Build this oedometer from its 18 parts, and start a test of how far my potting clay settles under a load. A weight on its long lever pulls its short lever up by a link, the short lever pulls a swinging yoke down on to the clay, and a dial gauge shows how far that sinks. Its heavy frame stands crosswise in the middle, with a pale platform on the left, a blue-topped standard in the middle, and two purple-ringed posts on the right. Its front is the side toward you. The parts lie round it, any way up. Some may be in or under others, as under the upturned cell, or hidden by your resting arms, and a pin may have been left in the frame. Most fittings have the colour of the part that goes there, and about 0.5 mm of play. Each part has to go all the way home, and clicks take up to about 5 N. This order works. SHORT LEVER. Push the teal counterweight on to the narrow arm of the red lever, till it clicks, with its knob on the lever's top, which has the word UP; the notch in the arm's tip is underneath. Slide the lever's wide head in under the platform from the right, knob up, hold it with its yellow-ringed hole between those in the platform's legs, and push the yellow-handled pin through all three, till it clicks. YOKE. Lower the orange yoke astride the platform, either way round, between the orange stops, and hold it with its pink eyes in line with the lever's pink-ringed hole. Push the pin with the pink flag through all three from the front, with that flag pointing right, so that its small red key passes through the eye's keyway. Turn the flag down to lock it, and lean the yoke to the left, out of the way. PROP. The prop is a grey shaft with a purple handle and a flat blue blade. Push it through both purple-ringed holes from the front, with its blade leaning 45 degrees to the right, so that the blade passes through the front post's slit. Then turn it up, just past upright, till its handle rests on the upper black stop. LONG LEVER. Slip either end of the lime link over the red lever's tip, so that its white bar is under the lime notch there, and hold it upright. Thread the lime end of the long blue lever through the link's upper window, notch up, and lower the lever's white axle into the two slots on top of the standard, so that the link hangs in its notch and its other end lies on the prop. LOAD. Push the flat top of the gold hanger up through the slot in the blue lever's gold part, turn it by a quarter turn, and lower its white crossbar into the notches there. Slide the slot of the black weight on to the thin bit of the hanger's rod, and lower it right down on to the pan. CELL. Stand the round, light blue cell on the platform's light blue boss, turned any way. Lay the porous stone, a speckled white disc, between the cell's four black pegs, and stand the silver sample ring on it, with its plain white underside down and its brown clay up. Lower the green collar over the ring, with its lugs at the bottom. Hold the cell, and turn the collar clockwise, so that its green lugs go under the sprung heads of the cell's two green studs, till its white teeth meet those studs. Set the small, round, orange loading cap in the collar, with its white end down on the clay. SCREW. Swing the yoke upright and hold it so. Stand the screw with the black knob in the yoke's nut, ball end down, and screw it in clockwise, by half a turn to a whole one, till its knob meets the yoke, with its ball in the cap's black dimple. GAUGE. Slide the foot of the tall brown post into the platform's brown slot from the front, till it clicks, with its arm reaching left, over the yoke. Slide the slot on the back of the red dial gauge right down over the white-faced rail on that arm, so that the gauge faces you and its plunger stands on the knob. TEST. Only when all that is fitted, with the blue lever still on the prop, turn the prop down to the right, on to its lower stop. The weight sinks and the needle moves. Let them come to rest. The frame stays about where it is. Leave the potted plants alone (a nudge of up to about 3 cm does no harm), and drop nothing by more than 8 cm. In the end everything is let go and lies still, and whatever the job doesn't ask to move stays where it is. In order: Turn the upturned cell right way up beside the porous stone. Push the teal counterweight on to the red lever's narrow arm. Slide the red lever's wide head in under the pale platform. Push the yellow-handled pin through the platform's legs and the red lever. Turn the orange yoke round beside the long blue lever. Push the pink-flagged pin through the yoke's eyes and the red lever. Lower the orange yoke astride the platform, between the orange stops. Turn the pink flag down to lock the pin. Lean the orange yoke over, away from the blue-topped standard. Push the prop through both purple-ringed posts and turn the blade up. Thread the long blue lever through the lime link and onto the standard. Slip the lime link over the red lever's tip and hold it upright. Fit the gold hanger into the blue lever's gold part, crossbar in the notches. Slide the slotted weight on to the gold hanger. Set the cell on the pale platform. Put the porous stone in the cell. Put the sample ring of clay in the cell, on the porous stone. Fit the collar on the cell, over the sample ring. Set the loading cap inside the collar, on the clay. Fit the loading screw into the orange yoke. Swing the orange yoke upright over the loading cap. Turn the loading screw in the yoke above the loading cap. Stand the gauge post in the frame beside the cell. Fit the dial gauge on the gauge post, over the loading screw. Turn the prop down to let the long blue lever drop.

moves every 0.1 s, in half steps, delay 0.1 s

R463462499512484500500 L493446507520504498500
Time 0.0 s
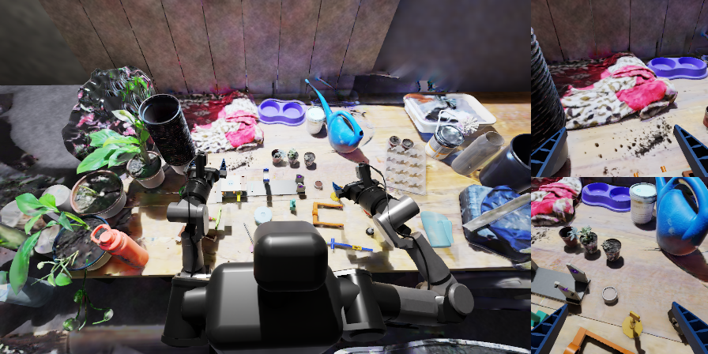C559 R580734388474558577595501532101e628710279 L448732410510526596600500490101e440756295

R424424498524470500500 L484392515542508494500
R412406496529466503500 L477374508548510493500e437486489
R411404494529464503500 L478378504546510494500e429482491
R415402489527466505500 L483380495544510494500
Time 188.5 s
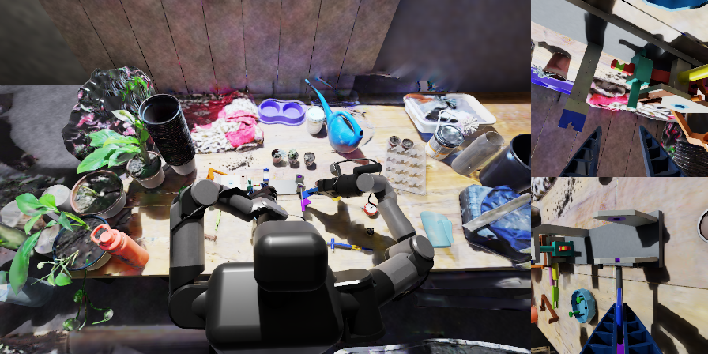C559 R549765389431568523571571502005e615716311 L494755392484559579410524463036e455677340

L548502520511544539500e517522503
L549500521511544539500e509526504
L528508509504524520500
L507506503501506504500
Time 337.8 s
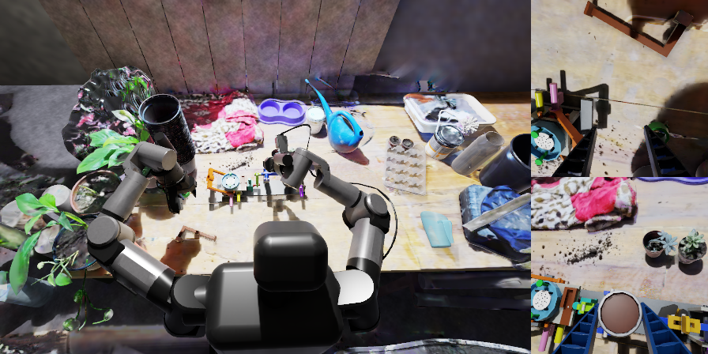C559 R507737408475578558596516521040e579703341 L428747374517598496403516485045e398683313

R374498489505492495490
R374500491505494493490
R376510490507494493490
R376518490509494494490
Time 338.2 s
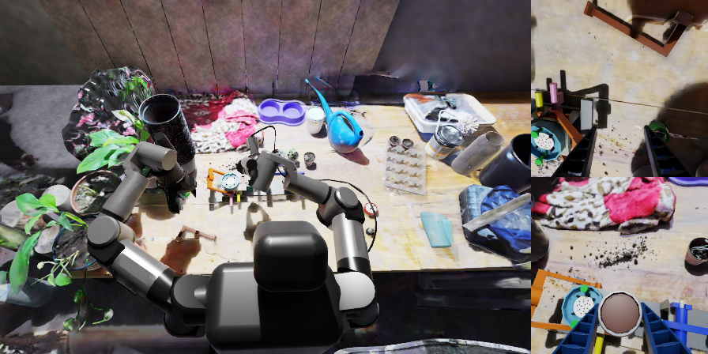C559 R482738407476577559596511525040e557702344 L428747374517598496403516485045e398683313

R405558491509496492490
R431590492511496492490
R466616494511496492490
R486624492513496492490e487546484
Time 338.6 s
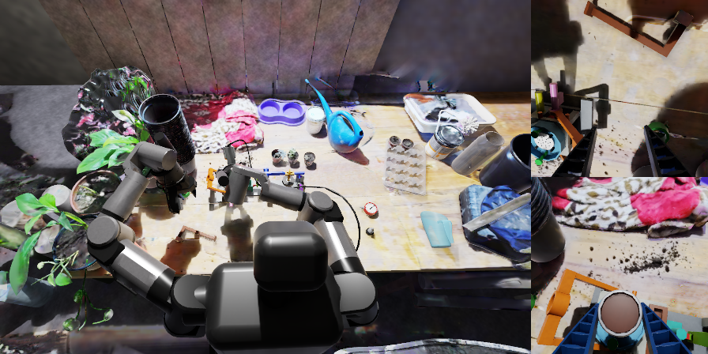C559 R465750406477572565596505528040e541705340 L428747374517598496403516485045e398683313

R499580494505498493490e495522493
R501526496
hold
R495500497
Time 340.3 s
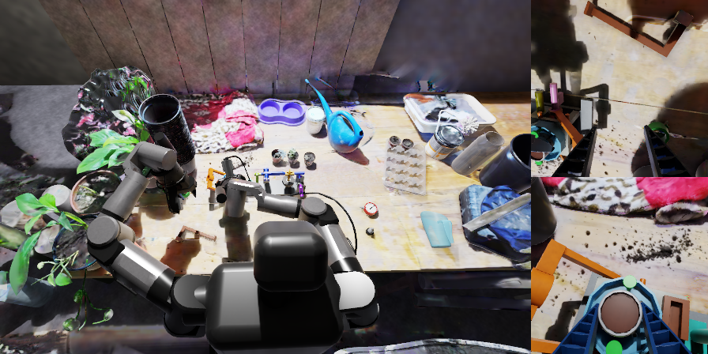C559 R463764405478571567595500530040e540710338 L428747374517598496403516485045e398683313

R504504499
R502502500
hold
hold
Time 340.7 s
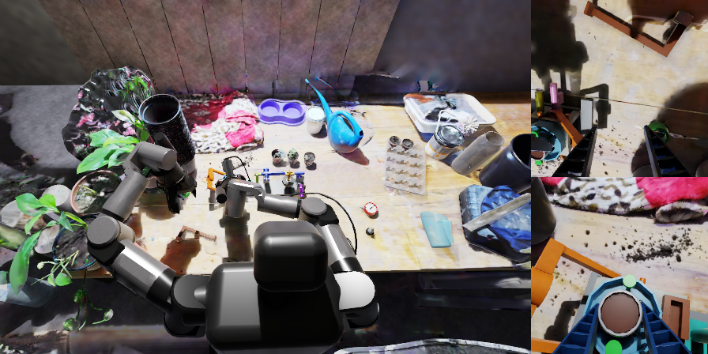C559 R464764405479571567595500530040e540711338 L428747374517598496403516485045e398683313

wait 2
R502502502
R502504502
R502506502
R502506502
R502506502e501486504
R500506500e499484504
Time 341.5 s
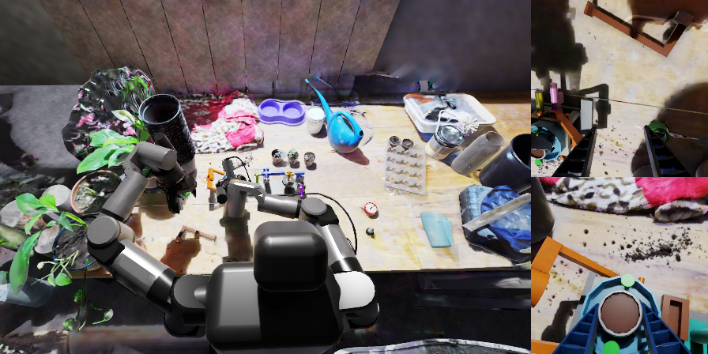C559 R464765405479571567595501530040e540711338 L428747374517598496403516485045e398683313

R501502504
R500504502
hold
hold
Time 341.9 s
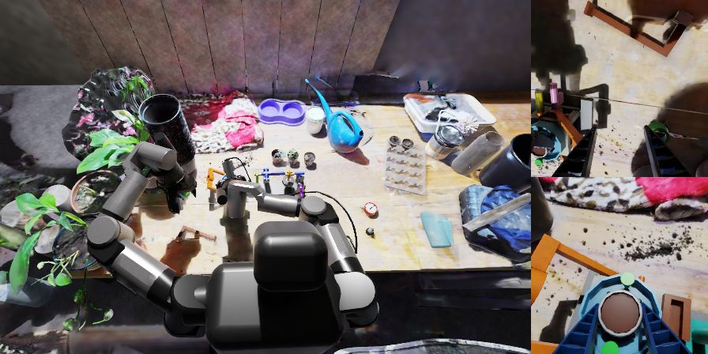C559 R464766405479571567595500530040e540709339 L428747374517598496403516485045e398683313

R500500500
hold
hold
hold
R500500500500500500514
R500500500500500500506
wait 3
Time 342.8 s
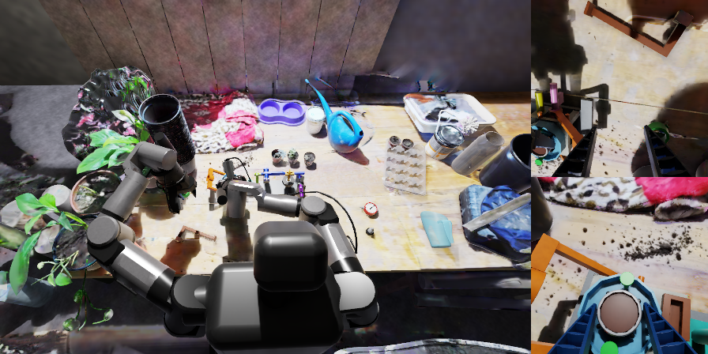C559 R464766405479571567595500530046e540709339 L428747374517598496403516485045e398683314

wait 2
R501492494 L492514512503524508500
R504486487 L486530523506548513500
R509470474 L487536527505554515500
R513458463 L487534527503554518500
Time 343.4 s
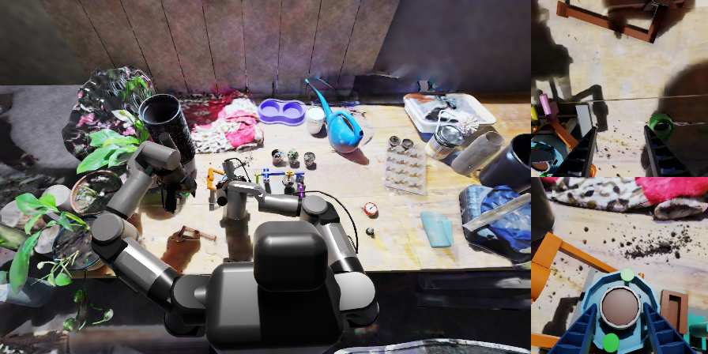C559 R465764403479571567596500530046e543708340 L426751377510599496401510509045e400685316

R551450468481494508500 L487534527501556518500
R592448479460490514500e623464528 L487534527499556518500
R622442498461494519500e643470516 L487532527497554519518
R615440493468492522500 L489532527497554519518
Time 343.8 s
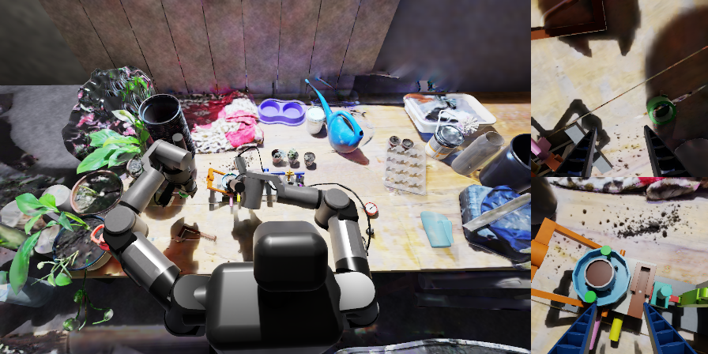C559 R477755396471581551593512534046e559704343 L422759382494600496413497549049e405688322

R616446489476492523500 L486532525495554519510
R616446491482492526500 L486532525495554519500
R618452488490494524500 L489530527493554520500
R620456490498498521500 L489530527491554520500
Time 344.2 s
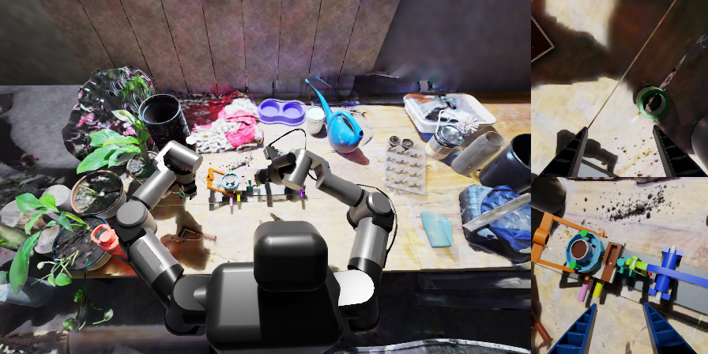C559 R500743393453582534586534537046e587701339 L419765388479598498442489581062e411691327

R623470485507496515500 L489530527491552520500
R628480487513498514500e610514411 L488530525490552520500
R631502484516498507500e601514398 L488528525488552523500
R631516484519498503500 L488528525488552523500
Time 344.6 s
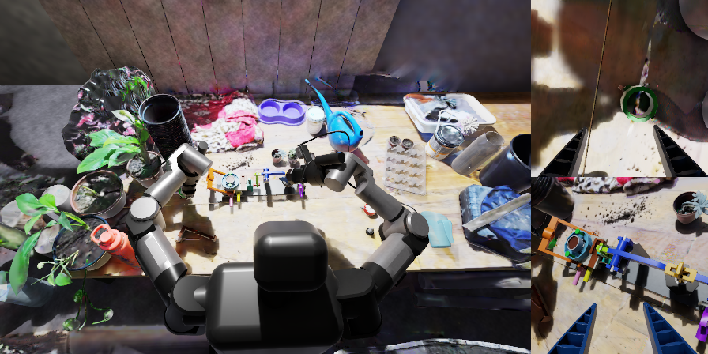C559 R525736390442573537580541544046e610702323 L416772393464593503481490598062e416694331

R631528482524496496500 L488528525486552523500
R631534482527494491500 L488528525486550525500
R630540478528492485500 L495516515492528514500
R630540478529492478500 L501504504498506502500
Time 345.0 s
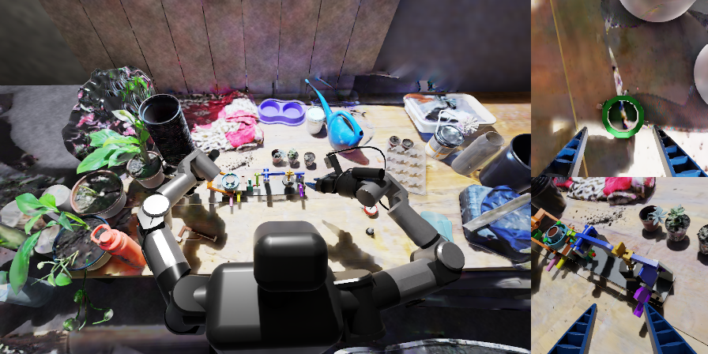C559 R550739387441565548578528556046e626699300 L413778398452587509518499598062e421697333

R630542476527486473500e521498407
R630542476529482470500e509536415
R577526486516494487500
R525514493
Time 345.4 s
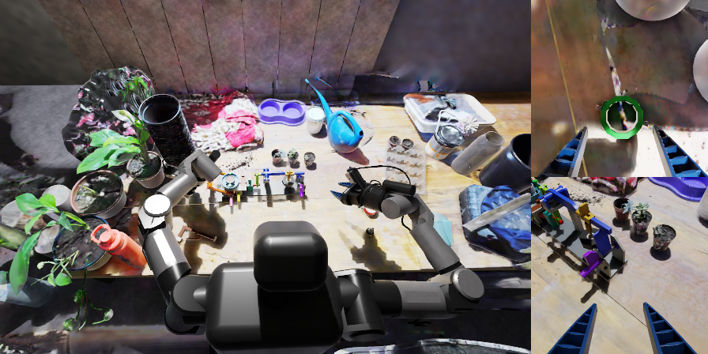C559 R574745384447564556573500569046e630699283 L413778398451587510519500598062e421697333

hold
hold
hold
L489518504498502502500
L477538506
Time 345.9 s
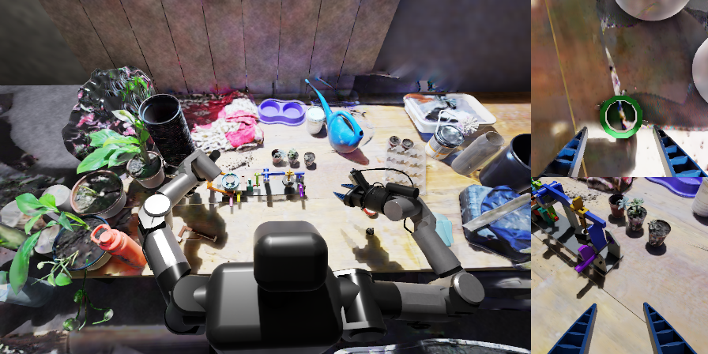C559 R576746383448564556573500568046e630700281 L413778398451587510519500598062e422698334

L480538500
L486526499
L494514499498502502460
L497508496498502502460
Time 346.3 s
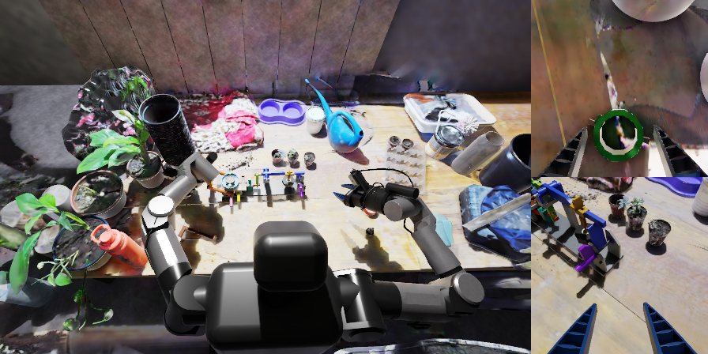C559 R576746383448564556573500568046e630700281 L410783399451586510520500598055e423701334

L502504498500500500460
L502504498500500500460
L502504498498500500460
L500504498498500500460
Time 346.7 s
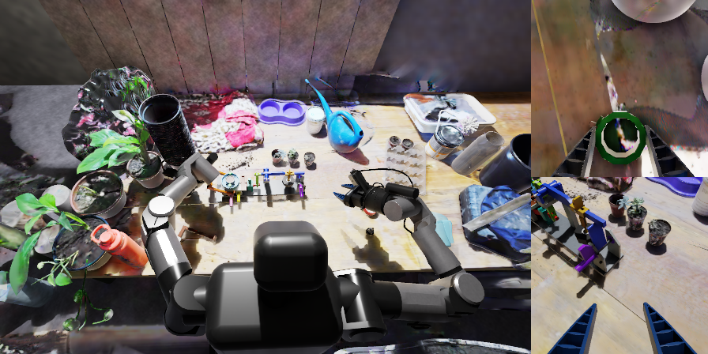C559 R576746383448564556573500568046e630700281 L409784399450586510520500598046e423701334

L500498498
L502492498
L502478498
L500464500
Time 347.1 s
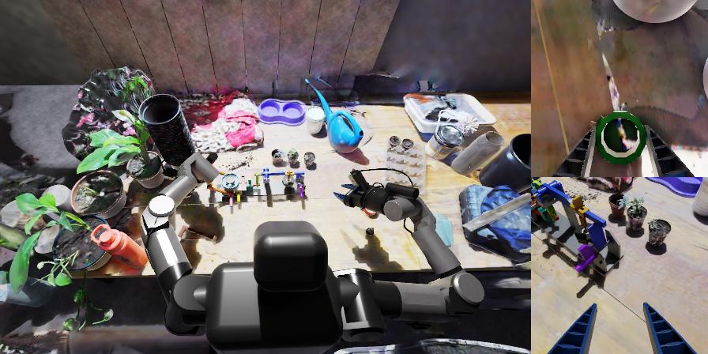C559 R576746383448564556573500568046e630700281 L409783399450586509520501598046e423700334

L500450502
L500444502
L500464502
L502488502
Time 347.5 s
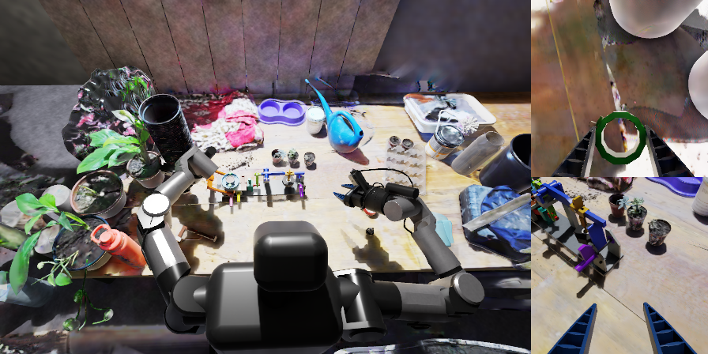C559 R576746383448564556573500568046e630700281 L409774399450586509520501598046e421696333

hold
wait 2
R448504506516488489500 L510464498500524500490
R394510511532476478500 L520430498500548498490
R365512507538468475500 L522412500502554498490
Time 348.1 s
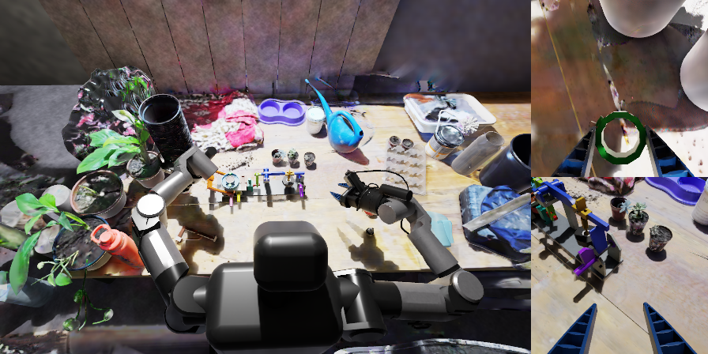C559 R569747385449562560570490571046e630701283 L411769398452586515532502595046e417692331

R365510509538468473500 L526416499502554500490
R361508509538468475460 L539422501500556500490
R360504512539468479460 L547428501500554500490
R359504510539468479469 L563444501502554498490e477484476
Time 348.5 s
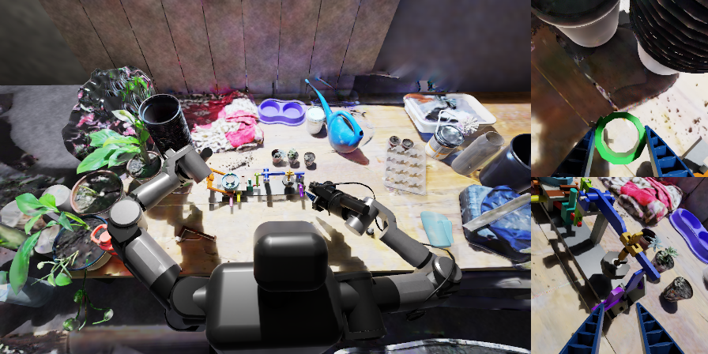C559 R543751387448555565547456576021e625712294 L418752398462587532568502574046e407682323

R362506511538468477489 L573460501502554498490e483494483
R361508509536470477500 L581480499500554498490
R366510511536472477500 L584490501500554500490
R366512511536470477500e424534563 L586494500500554500490
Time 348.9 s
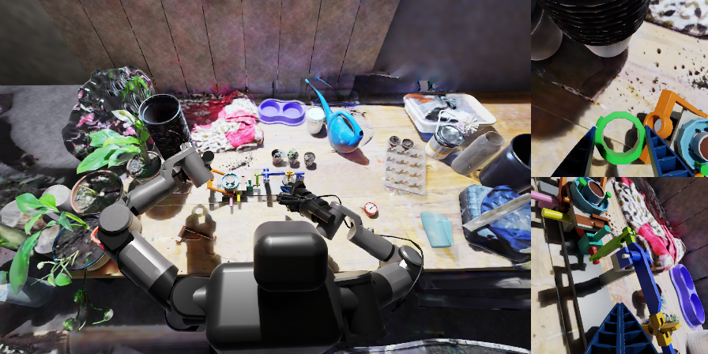C559 R516753390443546568520428567000e610730306 L434745398479587545591502540046e405680320

R368514510536470477500e424518563 L586496500500554498490
R371516518540470474500 L588500502500554498490
R373518526538470475500 L588504502500554498490
R385528548538470473500 L577524510500554498490e509532517
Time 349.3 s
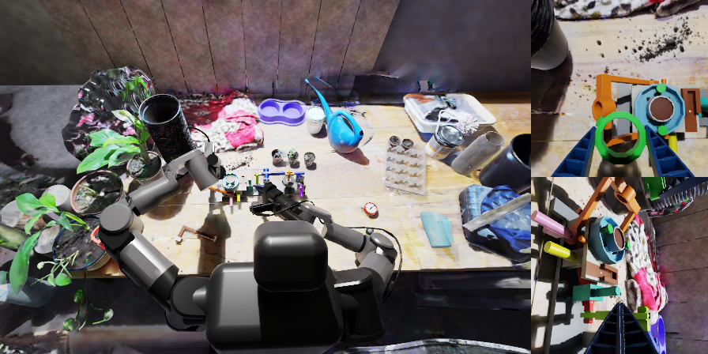C559 R489756393436538566493411545000e593735318 L452745399499587549600502500046e405681321

R396534566540472472500 L562540519500552498490e512544518
R446522547521486484500 L542562527498550498490
R484504515506496497500 L529570533498552498490
R501498504 L510546521498526500490
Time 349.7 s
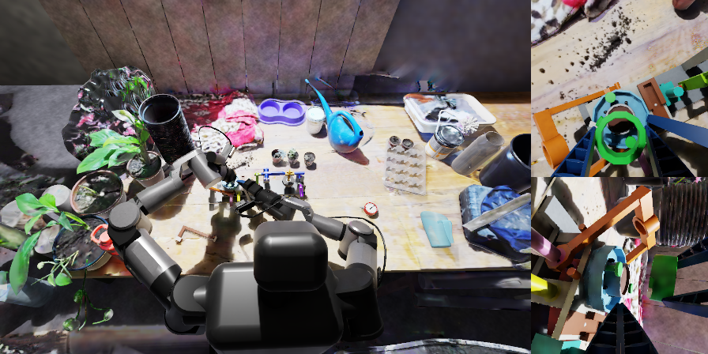C559 R473761402431534563475406523000e580734326 L464753403519587545591502459046e408687324

R503500504 L499518504
R505500503
R503500504
hold
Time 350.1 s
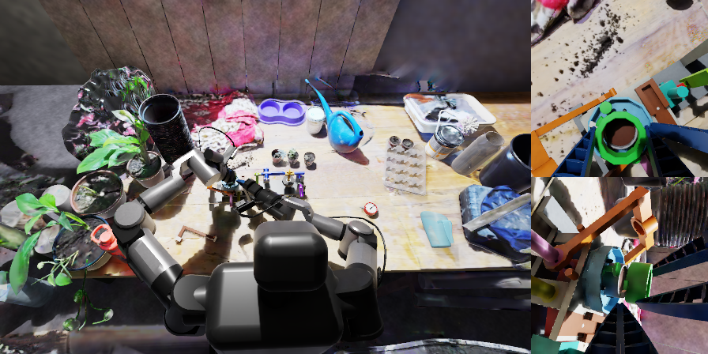C559 R473761402430534563475406523000e580734326 L465757405522587543588501453046e409690325

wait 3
L500504500503502495490
L500508500507502493490
L496506499
hold
hold
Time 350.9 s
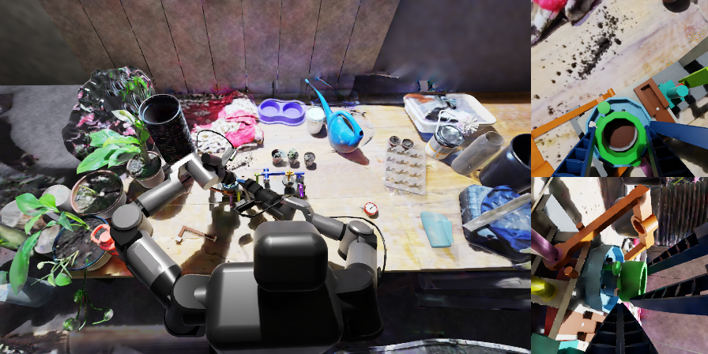C559 R473761402431534563475406523000e580734326 L465759404525586545588500452046e407691324

L498498502
L498498502
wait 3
L498502502
L498504502
L498506500
L500508500
L500508500
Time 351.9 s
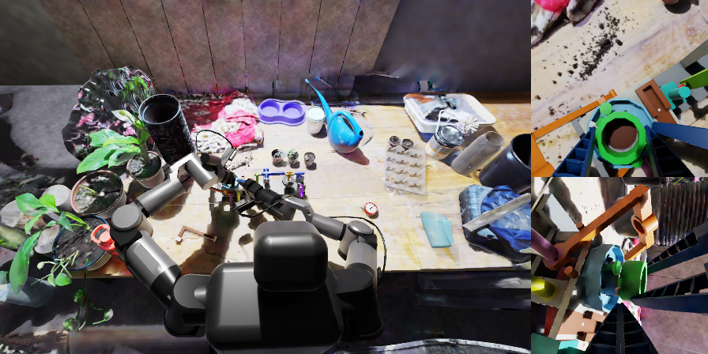C559 R473761402431534563475406523000e580734326 L465759405525585546588500453046e407692324

L500510500
L500512500
L500500500
hold
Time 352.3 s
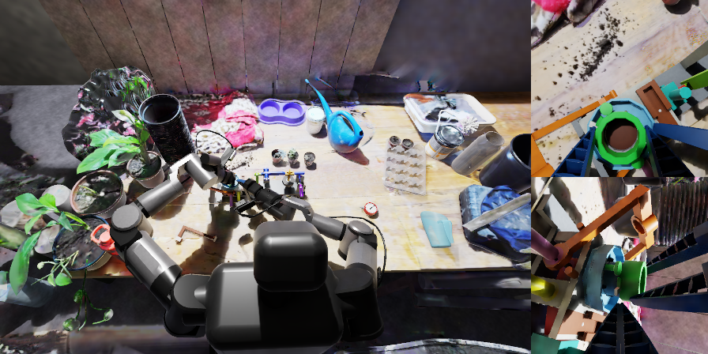C559 R473761402431534563475406523000e580734326 L465759405525585546588500453046e407692324

hold
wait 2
L502504500
L502506500
L502506500
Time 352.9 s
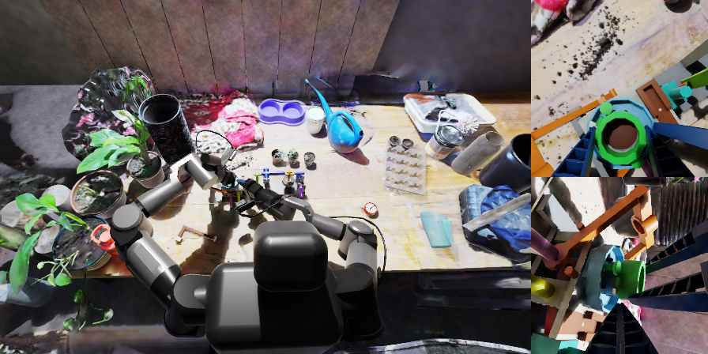C559 R473761402431534563475406523000e580734326 L465759405525585546588500453046e407692324

L502506500
L502508498
L502510498
L500500500
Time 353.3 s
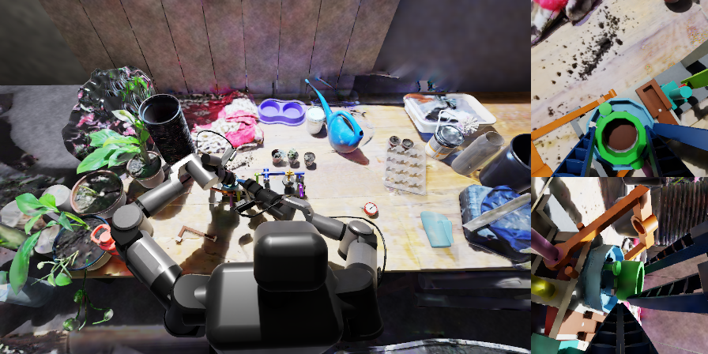C559 R473761402431534563475406523000e580734326 L465760405525585546588500453046e407692324

L500500500
hold
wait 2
R500506500
R502510500
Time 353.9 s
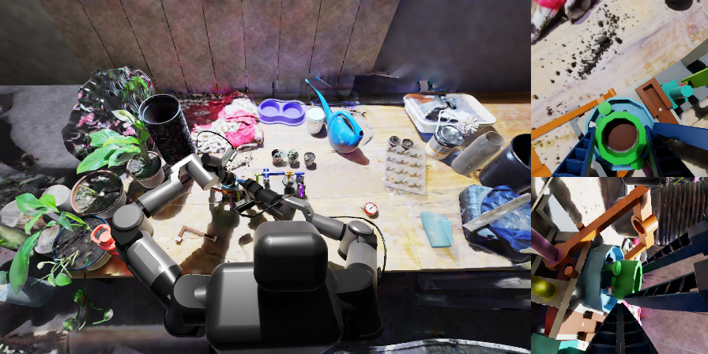C559 R473761402431534564475406523000e580734326 L465760405525585546588500453046e407692324

R502512500
R500514498
R498514498
R495514497
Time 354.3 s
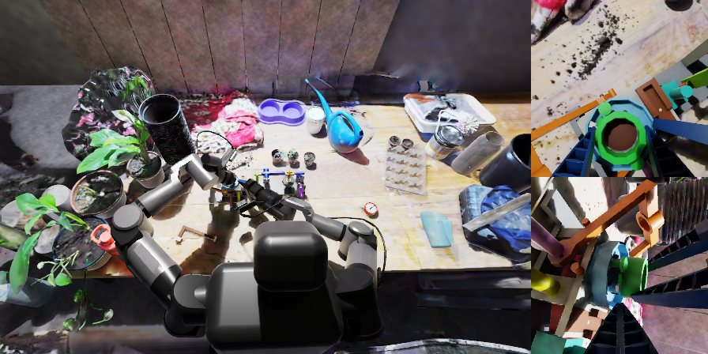C559 R474763403431534564475406523000e580735326 L465760405525585546588500453046e407692324

R497508496
R497504496
R497502496
R497502496
R497502496
R497502496
R497502496
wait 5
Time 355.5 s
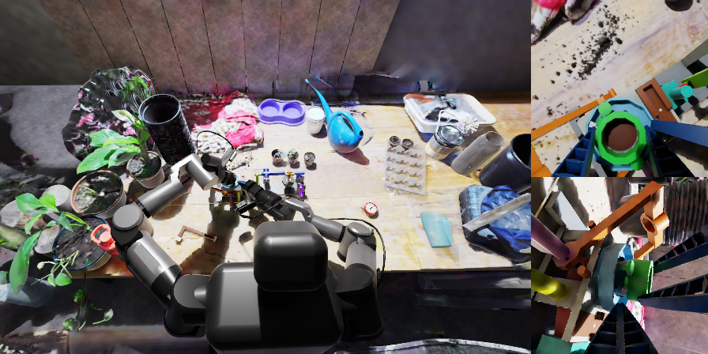C559 R473765402431534564475406523000e579735325 L465760405525585546588500453046e407692324

R500504500
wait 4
R500504500
R500506500
R502508500
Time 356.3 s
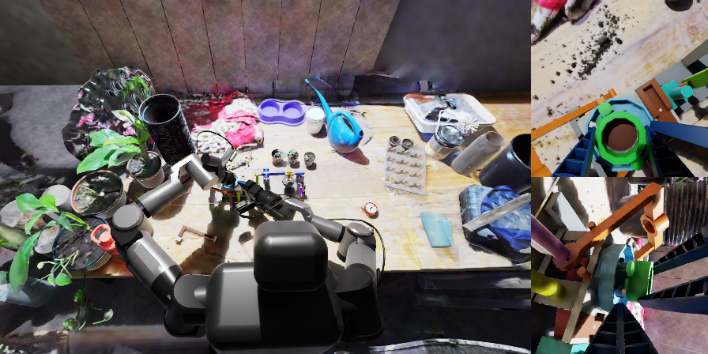C559 R473765402430534564475406522000e579736325 L465760405525585546588500453046e407692324

R502508500
R502510500
R502510500
R502512500
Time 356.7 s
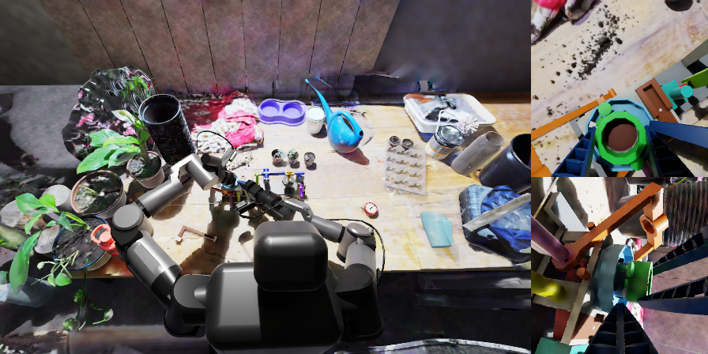C559 R473765402430533564475406522000e579736325 L465760405525585546588500453046e407692324

R504512499
R504512499
R504512499
R504514497
R504514497 L500502500500512500490
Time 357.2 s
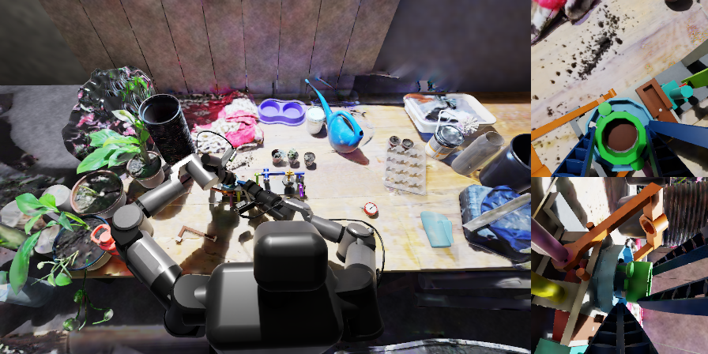C559 R473765403430533564476405522000e579736325 L465760405525585546588500453046e407692324

R504514499 L502504498500522502490
R504514499 L500502500500524500490
R504514497 L502500500500524500490
R504514497 L500502500500522498490
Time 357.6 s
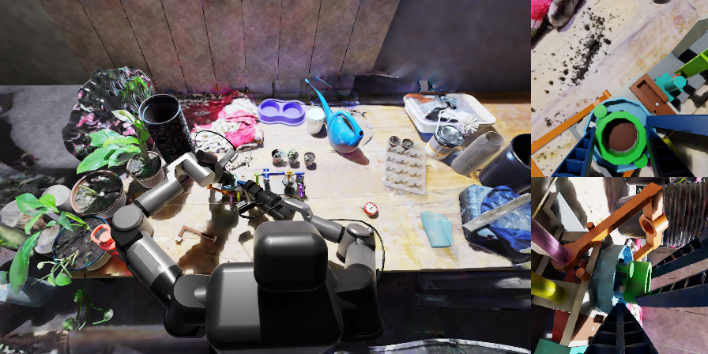C559 R472765403430532564476405521000e579736325 L465761405531585542579501439046e407693324

R504514497 L500500500500526498490
R504514497 L500500500500526500490
R504514499 L500500500500524500490
R504514499 L500500500498524500490
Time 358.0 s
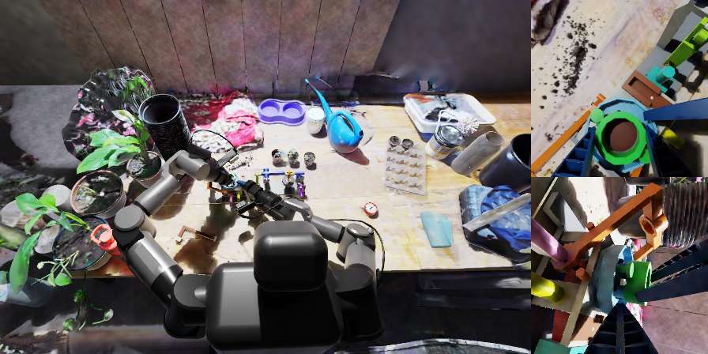C559 R472765403430532564476405521000e579736325 L465761405539585535565501424046e408695324

R504514497 L500502500498524500490
R506512497 L500500500500524500490
R506512499 L500500500500524500490
R504514499 L500500500500514500490
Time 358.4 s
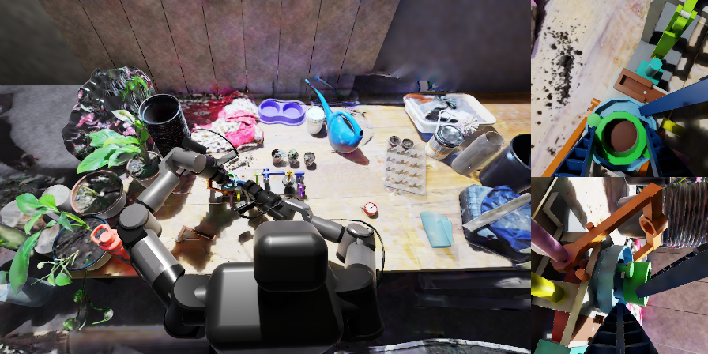C559 R472765402430532564476405522000e579736325 L465761405545585527550501413046e411696326

R506514499
R506514501
R506514501
R506514501
R506514501
R506514501
R506514501
R506514501 L500500500500500500514
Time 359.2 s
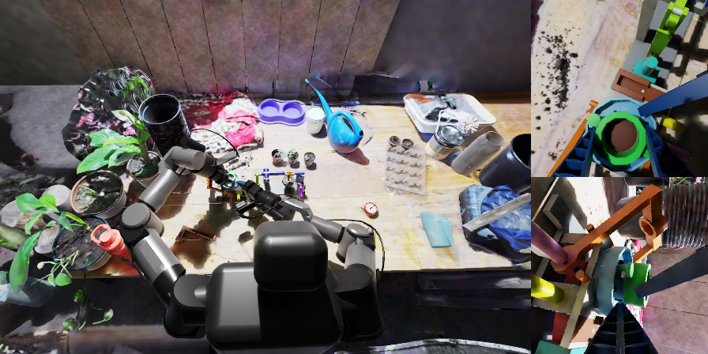C559 R472765402430532563476405522000e579736325 L465761405546585525547501412046e412697327

R506514501 L500500500500500500507
R506514501
R506514501
R506514501
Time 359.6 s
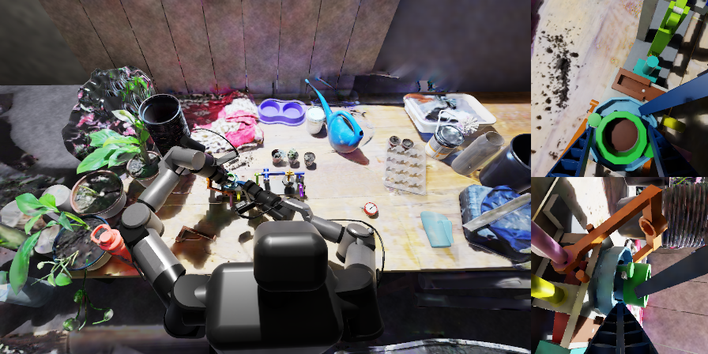C559 R472765402430532563476405522000e579736325 L465761405546585525547501411053e412697327

R506514501
R506514501
R508506499 L495492497
R511496496 L491484496
R529482480 L482468491
R543468468 L480458490
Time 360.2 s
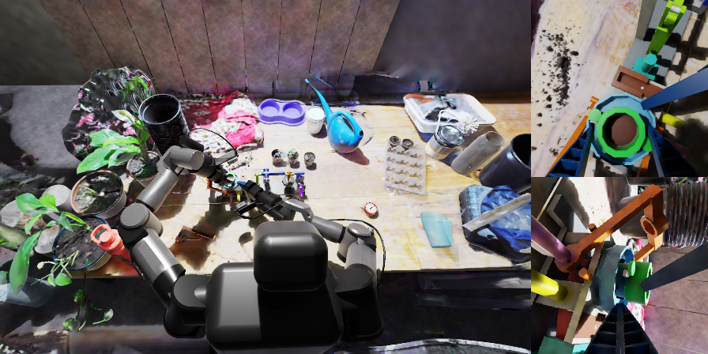C559 R474764401431534563475406523000e581736324 L464759404546585525547501411053e411696327

R562472474483518507500 L487472494
R579482485468534516500 L496490499
R583482487465536521500
R587484488465538521500
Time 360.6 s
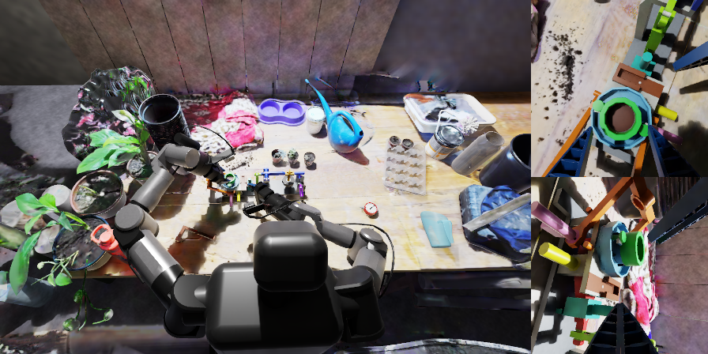C559 R487760396438540568487410541000e589736320 L462755403546585525547501412053e409694325

R590482490465538521500
R591482487466536523500e545484481
R597480488468536524500e554474482 L541502466499510504500
R599478488468534522500 L579504433498520509500
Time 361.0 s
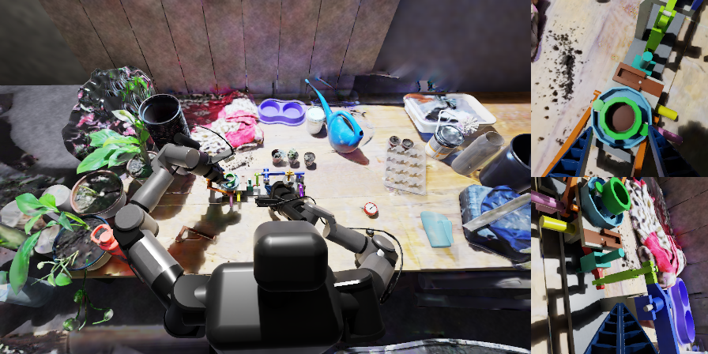C559 R506758393451550571516425564000e597735314 L463755402546586524546501411053e409694325

R605480487466532525500 L599506419499526508500
R610476490466532527500 L593506422500526510500
R620478488466532527500 L595508419500526510486e524512518
R622476488471530528500 L599508419500528510486e533516524
